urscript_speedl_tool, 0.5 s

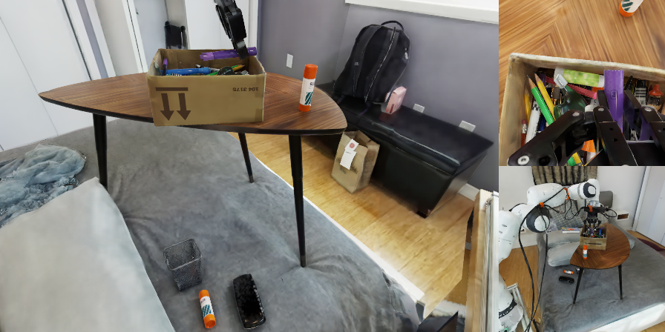R -14 145 604, 34 94 8, 27 -1 -96, 17. Camera 275, 2 60 80, 100 -2 0

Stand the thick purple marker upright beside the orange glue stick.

speedl(in_tool([0.000, -0.001, -0.001, 0.00, 0.00, 0.00]), a=5)
rq_move(255)
